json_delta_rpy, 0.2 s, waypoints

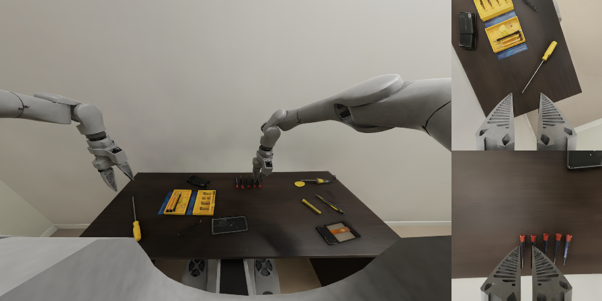R 340 -176 48, 13 1 -99, 0 100 1, 26. L 213 520 149, 0 0 -100, -93 36 0, 69. Base. Camera -239 23 592, 86 0 -50, 0 -100 0

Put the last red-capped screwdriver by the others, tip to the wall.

{"right": {"position": {"x": -25.5, "y": 3.7, "z": 83.8}, "rotation": {"roll": -0.4, "pitch": -0.3, "yaw": 0.0}, "grip": 0.23}, "left": {"position": {"x": 1.0, "y": -0.6, "z": 0.6}, "rotation": {"roll": 0.0, "pitch": 0.0, "yaw": 0.1}, "grip": 0.58}, "base": {"forward": 0.0, "left": -0.1, "turn_left": 0.0}}
